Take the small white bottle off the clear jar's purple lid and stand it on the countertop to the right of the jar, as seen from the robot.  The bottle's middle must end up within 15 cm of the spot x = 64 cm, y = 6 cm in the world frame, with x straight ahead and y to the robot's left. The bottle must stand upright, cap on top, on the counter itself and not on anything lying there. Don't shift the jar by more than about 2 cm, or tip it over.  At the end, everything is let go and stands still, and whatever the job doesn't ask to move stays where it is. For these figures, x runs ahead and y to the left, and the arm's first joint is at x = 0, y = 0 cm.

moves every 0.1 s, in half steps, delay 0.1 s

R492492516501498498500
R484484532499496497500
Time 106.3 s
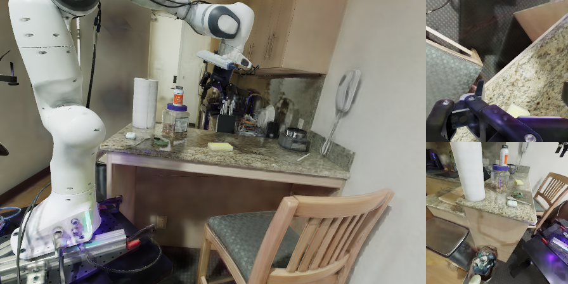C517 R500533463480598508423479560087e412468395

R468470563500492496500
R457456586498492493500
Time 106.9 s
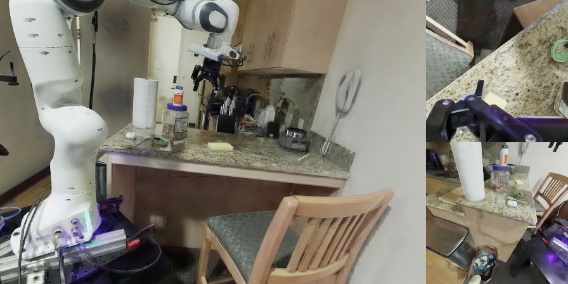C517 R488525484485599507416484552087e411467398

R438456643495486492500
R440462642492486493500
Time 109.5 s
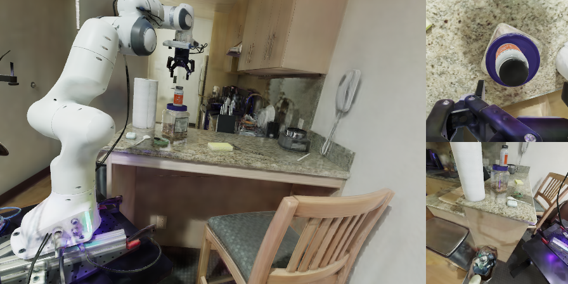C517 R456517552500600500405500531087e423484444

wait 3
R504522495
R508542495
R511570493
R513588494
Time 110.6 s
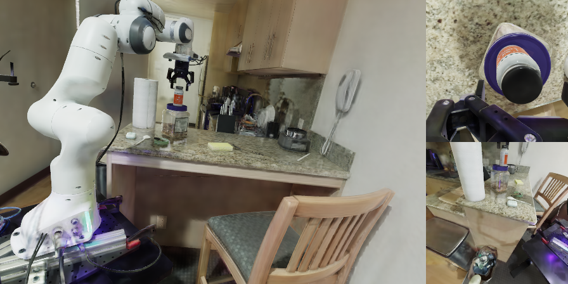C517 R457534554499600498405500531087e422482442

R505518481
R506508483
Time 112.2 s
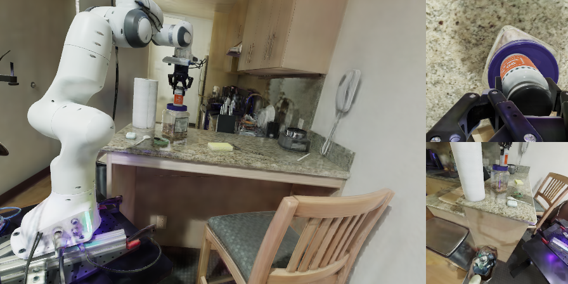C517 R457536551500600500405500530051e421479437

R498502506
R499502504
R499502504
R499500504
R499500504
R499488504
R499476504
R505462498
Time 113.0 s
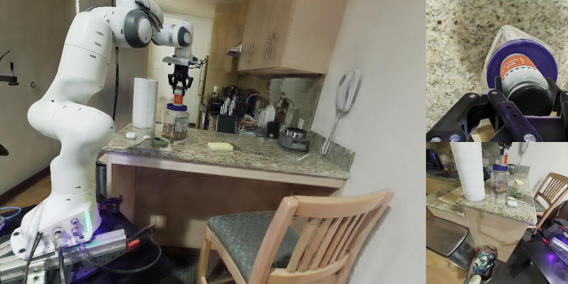C517 R457536551500600500405500530051e421479437

R509450493
R519452484
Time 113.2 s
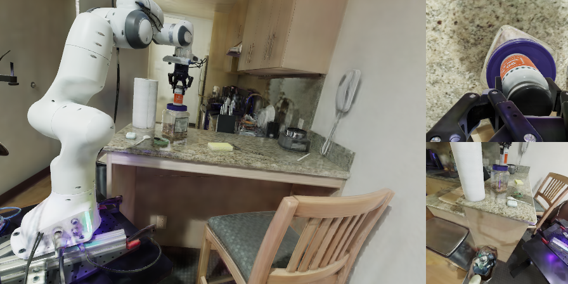C517 R457533551500600500405500530051e421480438

R526460476
R523474479
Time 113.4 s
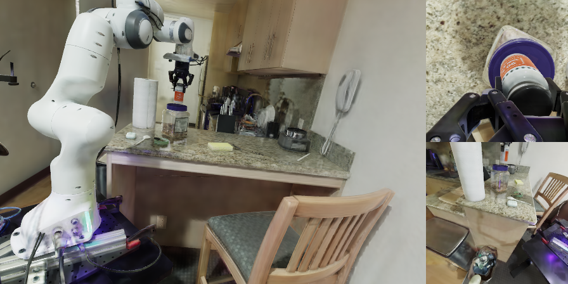C517 R459531550500600500405500530051e421480438

R515482482
R506484485
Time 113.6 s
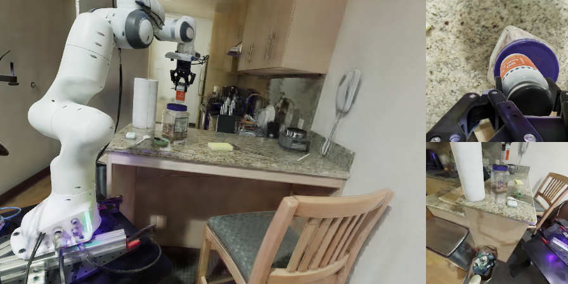C517 R460530549500600500405500530051e422480438

R500484487
R500486489
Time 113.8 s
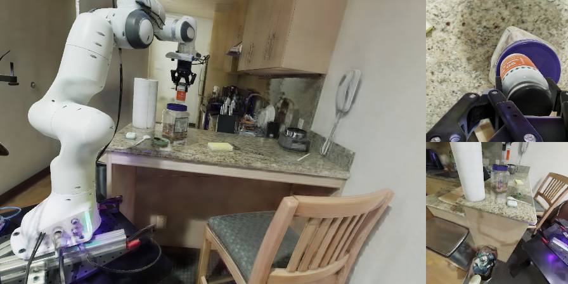C517 R461530549499600499405500530051e422480437

R499488491
R500492494
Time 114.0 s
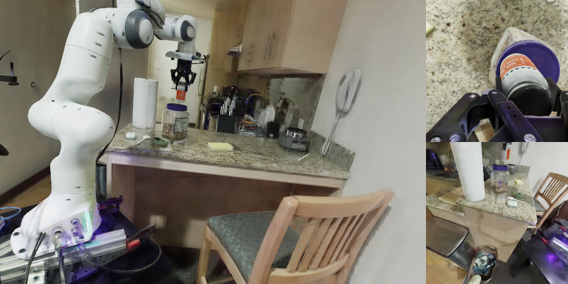C517 R460529548499600499405500530051e422479437

R502496494
hold
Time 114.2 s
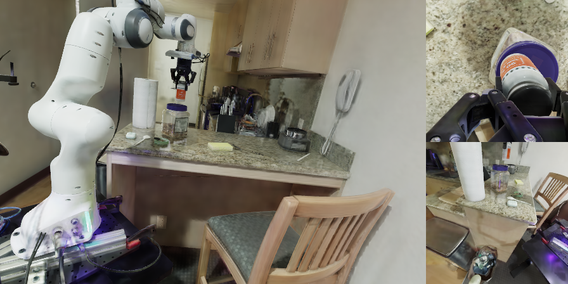C517 R460528548500600500405500530051e422479437

R503504499
R503504499
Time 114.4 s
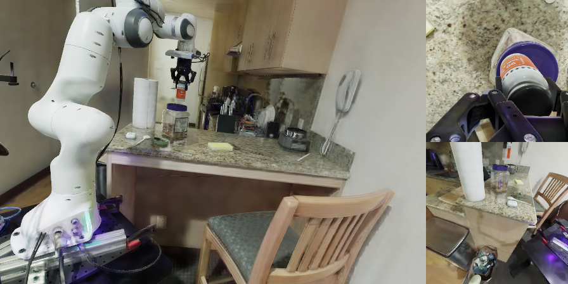C517 R460528548500600499405500530051e422479437

R501504498
R501504498
R501504498
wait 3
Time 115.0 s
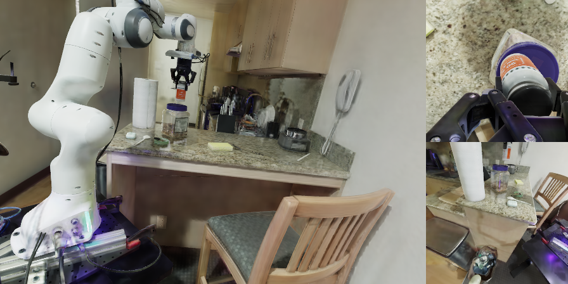C517 R460528548499600499405500530051e422479437

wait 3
R516498487503504499490
R530496473503506499490
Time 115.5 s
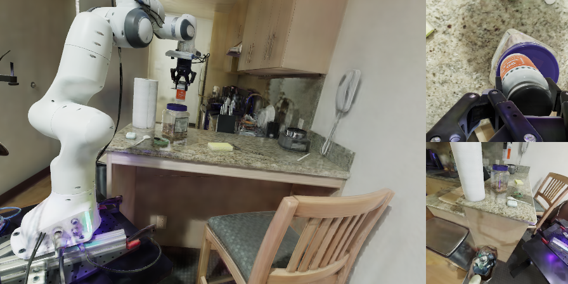C517 R461529547499600499405500530051e422479436

R554502448503510499490
R573506431503514499490
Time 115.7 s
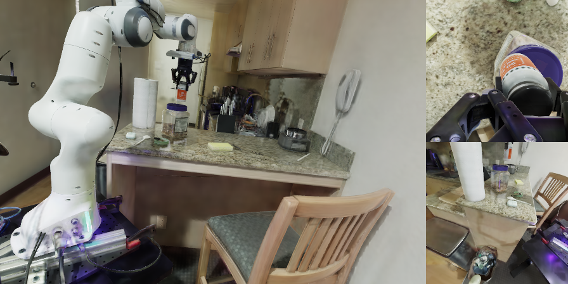C517 R464528544500600499405500532051e422478434

R581524421503516499490
R580538419504518500490
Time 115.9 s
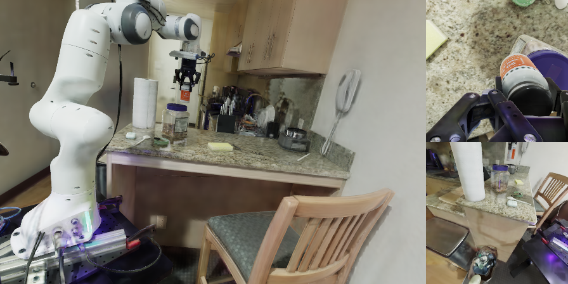C517 R471529538500600498407501536051e422476431

R569562425504518500490
R558578432504518501490
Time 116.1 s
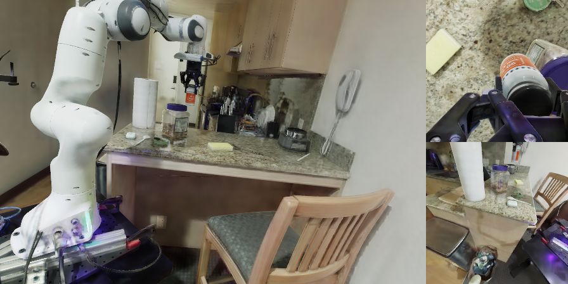C517 R478532532501600498409502541051e422475427

R545596442504516501490
R537606452506516502490
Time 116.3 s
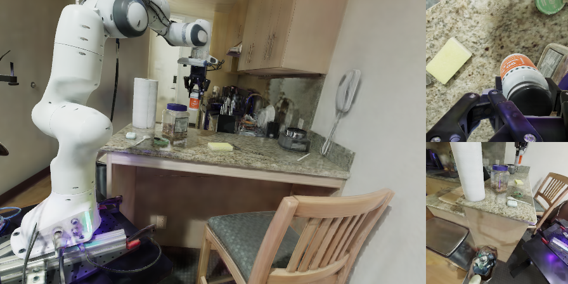C517 R483539527501600497411502545051e422474425

R526616465506518502490
R517620472506518502490
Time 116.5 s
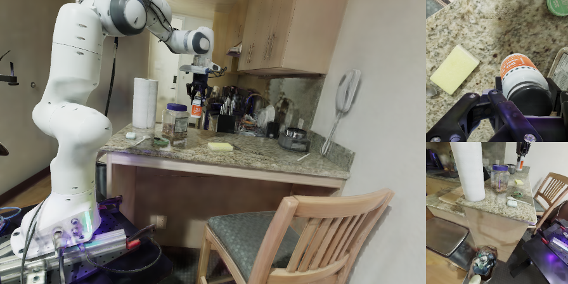C517 R487548523501600497412502548051e422473423

R507620481506518502490
R502616490506516500490
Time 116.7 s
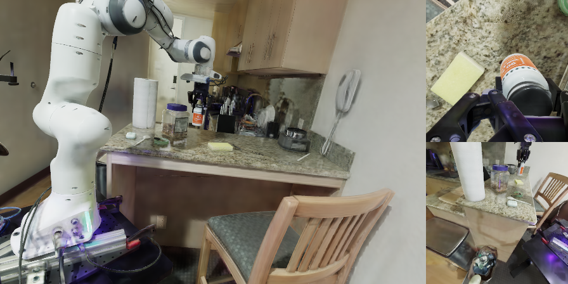C517 R488557521501600497414502550051e422473423

R496600499506514500490
R496586505506510500490
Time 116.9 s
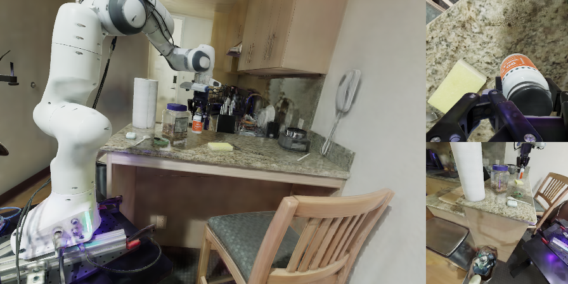C517 R488566519501600497415502552051e423473423

R496568509506508502490
R499556515506508502490
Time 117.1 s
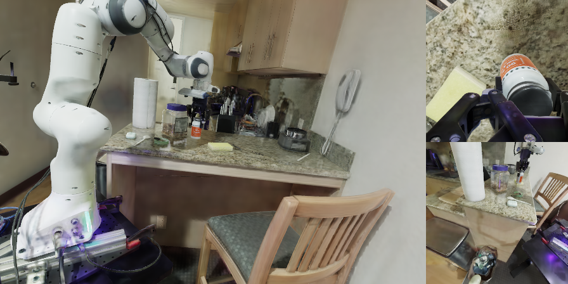C517 R488571518501600498415502552051e423473423

R500542517506508502490
R502532518506506502490
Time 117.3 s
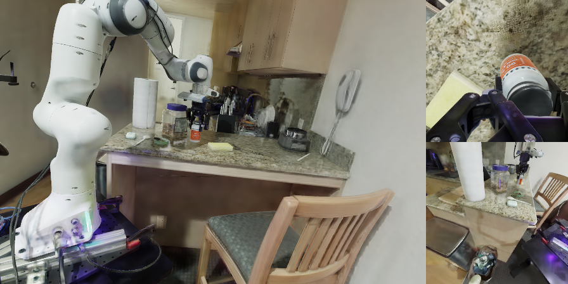C517 R488575518501600498415502553051e423473423

R504524518504506501490
R504518518504506501490
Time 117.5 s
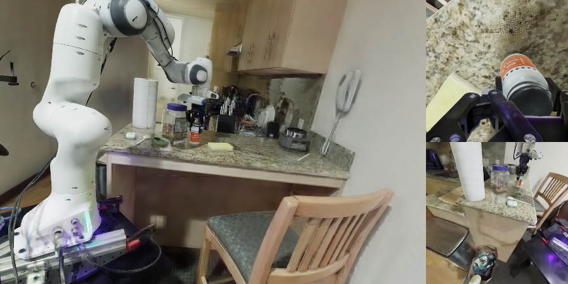C517 R488576518501600498415502553051e423474424

R503516520504506501490
R503514520504506501490
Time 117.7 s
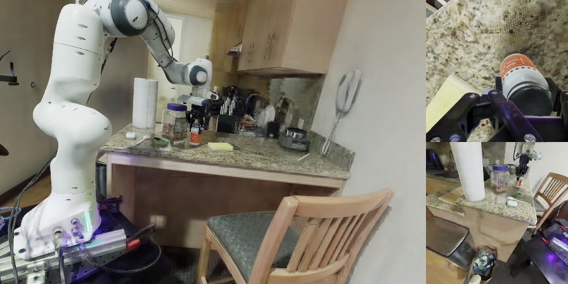C517 R488577518501600498415502553051e423474424

R503514520506506502490
R504512518506506502490
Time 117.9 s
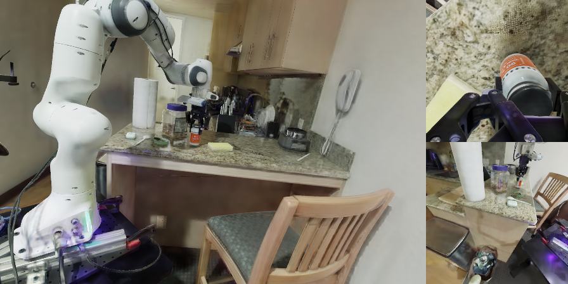C517 R488577518501600498415502553051e424474424

R504510518506506502490
R504508518504506501490
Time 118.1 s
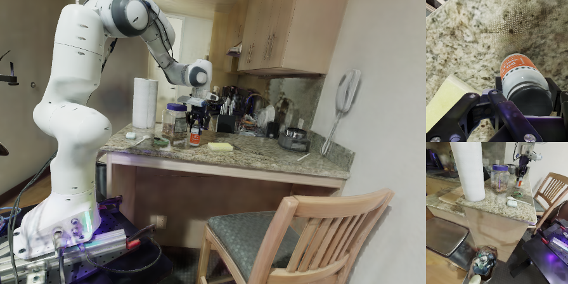C517 R488578518500600498415501553051e424474424

R504508518504506501490
R502508518504506501490
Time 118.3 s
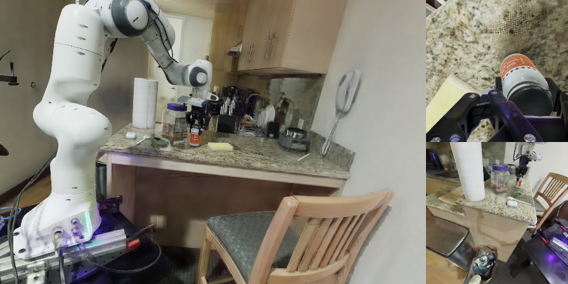C517 R488578518500600498415501553051e424474424

R502506518504506501490
R503504514
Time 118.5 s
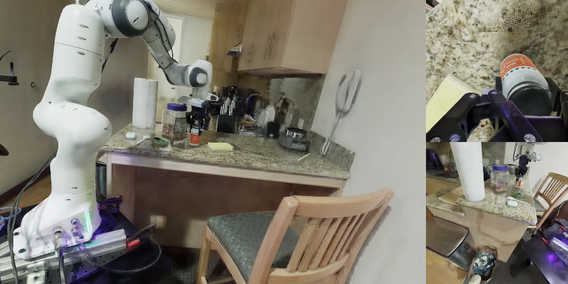C517 R488579519500600499416500554051e424474425

R503500510
R502498507
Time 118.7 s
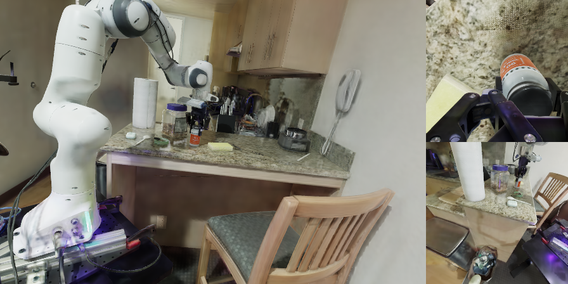C517 R488579520500600500417500555051e424474425

R502498505
hold
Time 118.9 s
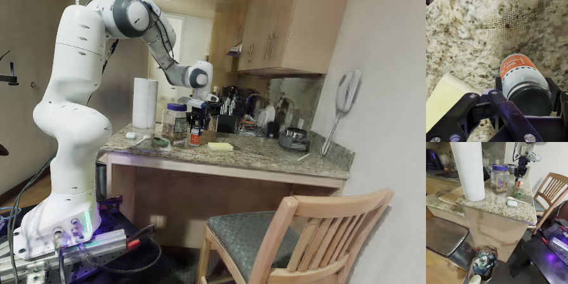C517 R488579520500600500417500555051e424474425

hold
hold
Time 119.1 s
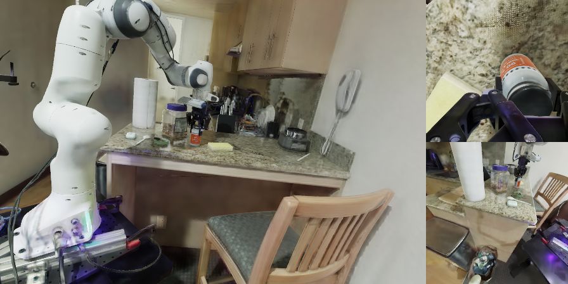C517 R488579521500600500417500555051e424475426

hold
hold
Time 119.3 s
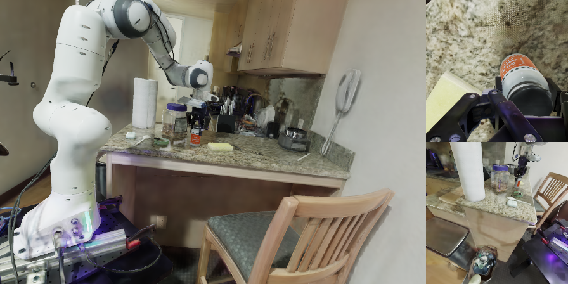C517 R488579521500600500417500555051e424475426

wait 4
R497498497500500500537
R497498497500500500537
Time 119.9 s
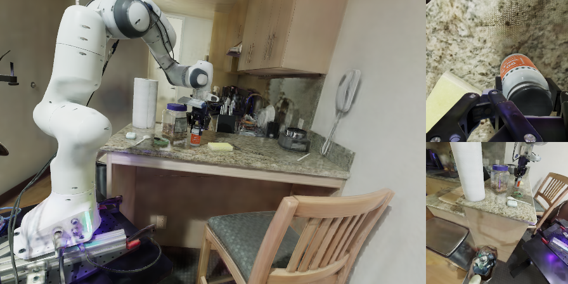C517 R488579521500600500417500555051e424475426

R497498497500500500537
R497498497500500500529
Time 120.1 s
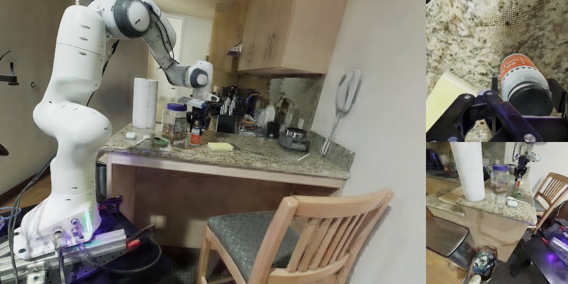C517 R488579521500600500417500555068e424475426

R497496497500500500519
R497494497500500500510
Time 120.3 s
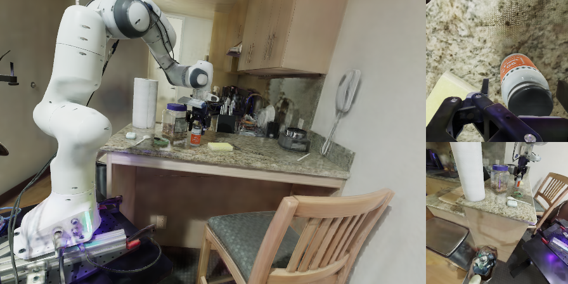C517 R488579521500600500417500555086e424475426

R497476497
R497460497
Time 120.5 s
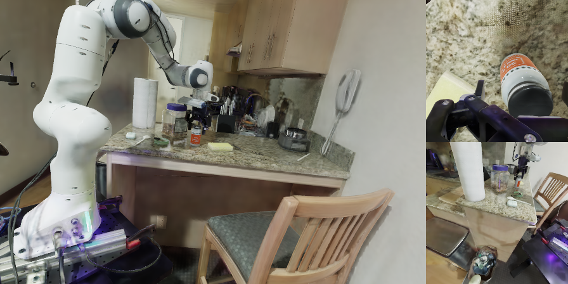C517 R488578521500600500417500555087e424475426

R497430497
R496408494
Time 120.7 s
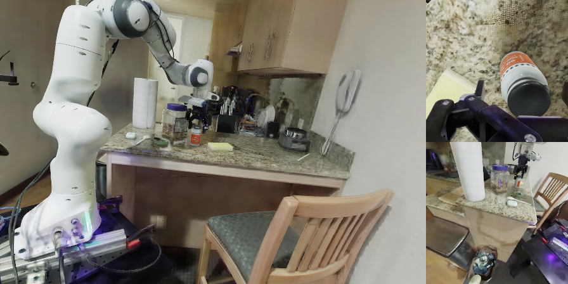C517 R489575521500600501417500555087e424474425

R496396494
R496394492
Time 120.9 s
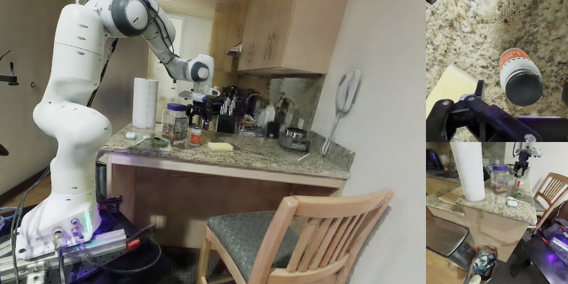C517 R488568521500600501417499555087e423473423

R496418492
R498442493
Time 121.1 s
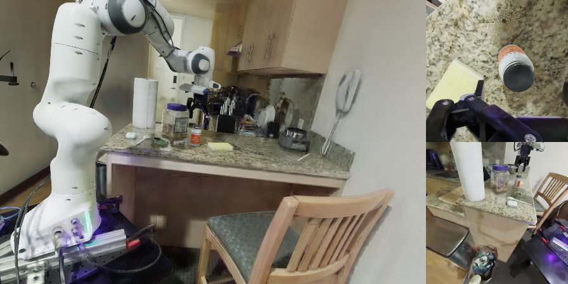C517 R488560521500600501417499555087e422473422

R500470494
R500490494
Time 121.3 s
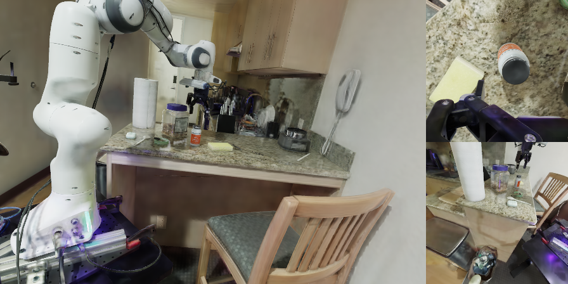C517 R488556521500600502417499555087e422472421

R502500494
R502502494
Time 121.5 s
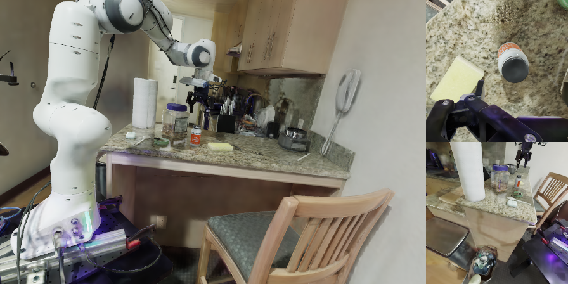C517 R488556521500600501417499555087e421472421

R502502494
R502502494
R501502496
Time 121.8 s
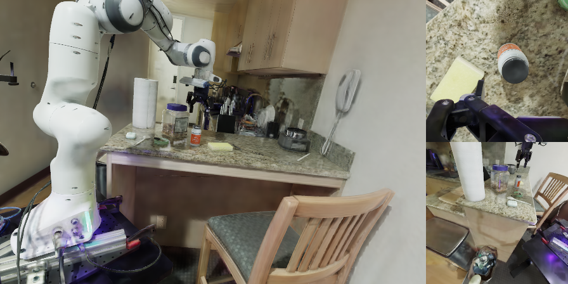C517 R488556521500600501417499555087e421472421

R503500497
R503500497
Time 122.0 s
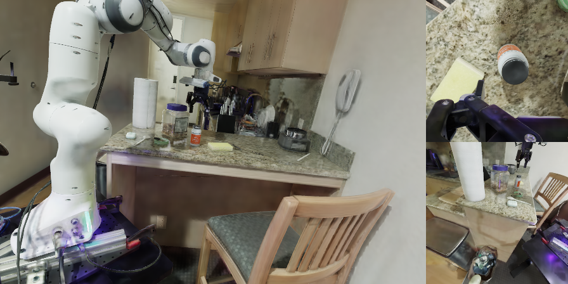C517 R488556521499600501417499555087e421472421

R504500500
R504500500
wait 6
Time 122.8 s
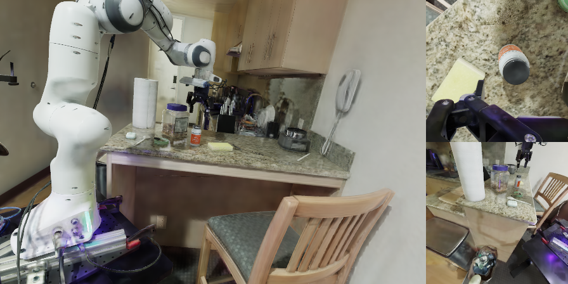C517 R488556520500600501417499555087e421472421

hold
hold
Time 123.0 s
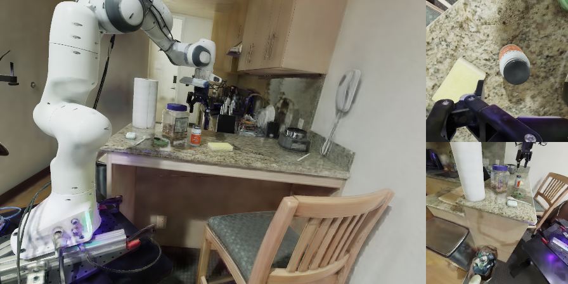C517 R488556520500600500417500555087e421472421

hold
hold
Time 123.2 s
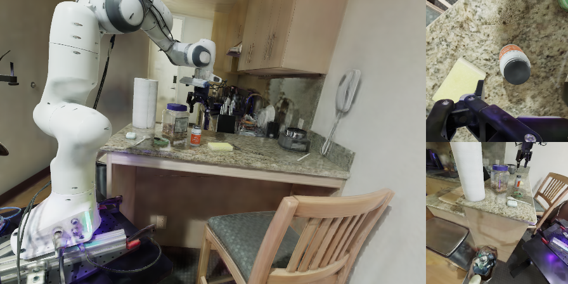C517 R488556520500600500417500555087e422472421

hold
hold
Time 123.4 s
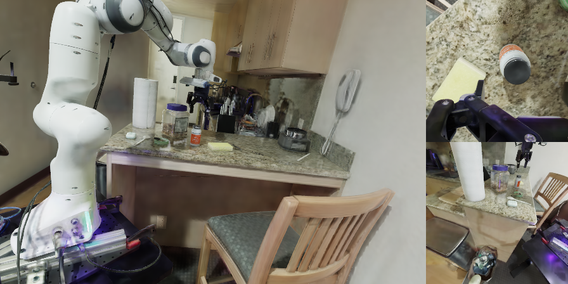C517 R488556520500600500417500555087e422472421

done
